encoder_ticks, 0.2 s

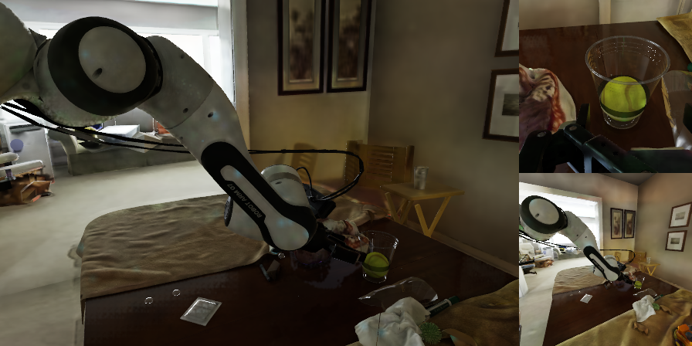R joints 11 59 -14 -79 -129 156 -24, 846 -42 96, 83 -37 -41, -40 -92 0, 88. Camera 186 -433 492, 64 72 -27, 74 -67 -1
2169,2720,1885,1154,579,3827,1771,88

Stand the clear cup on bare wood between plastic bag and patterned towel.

2167,2726,1886,1162,581,3828,1768,89
